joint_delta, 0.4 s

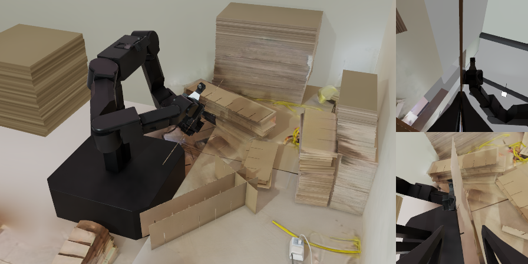R joints -74 57 72 -100 -110 32 55, 399 -141 390, -1 85 -53, 92 -20 -35, 49. L joints 7 -12 -35 78 51 -56 42, 352 19 244, 45 -39 80, -87 1 49, 1. Camera 908 -1529 1274, -28 78 -56, 94 34 0

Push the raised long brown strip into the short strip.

R500500500500500500500501 L643550414377423416491499
